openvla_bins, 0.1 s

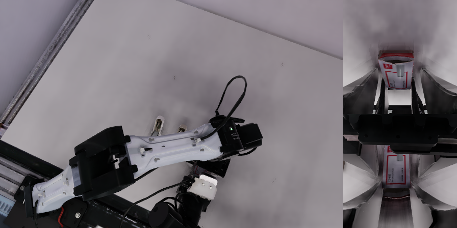R 77 180 720, 34 -71 61, 93 34 -12, 37. L 92 151 736, -1 29 96, 92 38 -10, 56. Camera 759, 1 -31 -95

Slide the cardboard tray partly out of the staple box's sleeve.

128 128 128 128 128 128 89 128 128 128 128 129 128 153
